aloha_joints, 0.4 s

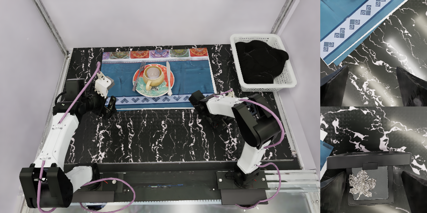R joints 29 102 52 -40 44 88, 285 -252 20, 34 -61 -71, -86 -51 3, 84. L joints 0 64 50 -35 29 28, 281 237 173, 58 -48 -66, -64 -77 1, 71. Camera -196 4 982, 50 2 -87, -1 -100 -3
[0.001, 1.111, 0.866, -0.615, 0.502, 0.492, 0.85, 0.508, 1.781, 0.900, -0.698, 0.768, 1.532, 1.00]

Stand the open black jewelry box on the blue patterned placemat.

[0.001, 1.111, 0.866, -0.615, 0.502, 0.492, 0.84, 0.511, 1.764, 0.894, -0.690, 0.756, 1.526, 0.68]
